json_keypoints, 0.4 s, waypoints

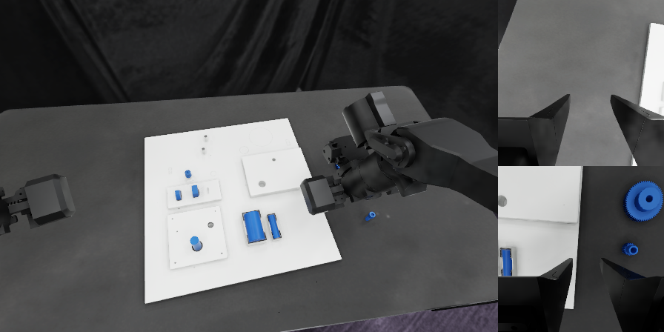R 358 -213 69, 21 3 -98, 10 -99 0, 34. L 378 330 137, 42 9 -90, 21 -98 0, 50. Camera 171 22 537, 51 -12 -85, -18 -98 4
{"right": {"points": [332.5, -216.0, 185.7, 355.5, -186.1, 68.7, 360.9, -239.8, 68.5]}, "left": {"points": [328.2, 319.5, 245.2, 385.6, 296.2, 136.7, 371.3, 364.3, 136.8]}}

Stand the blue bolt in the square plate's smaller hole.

{"right": {"points": [294.5, -290.4, 169.7, 323.1, -266.9, 52.5, 315.7, -320.0, 52.3]}, "left": {"points": [328.1, 319.6, 245.1, 385.6, 295.8, 136.6, 371.1, 364.6, 136.6]}}
